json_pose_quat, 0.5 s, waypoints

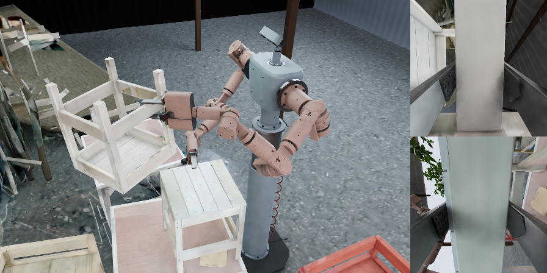R 507 212 358, 25 97 -2, 0 -2 -100, 63. L 714 298 794, 81 -58 -8, 7 -3 100, 52. Camera 906 1477 1471, -28 -78 -56, -94 34 0
{"right": {"position": [0.507, 0.212, 0.358], "rotation": [0.695, -0.707, 0.089, -0.089], "gripper": 0.063}, "left": {"position": [0.714, 0.298, 0.794], "rotation": [0.607, 0.650, 0.340, 0.305], "gripper": 0.052}}

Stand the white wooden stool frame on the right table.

{"right": {"position": [0.506, 0.213, 0.382], "rotation": [0.701, -0.701, 0.090, -0.089], "gripper": 0.021}, "left": {"position": [0.714, 0.297, 0.794], "gripper": 0.012}}
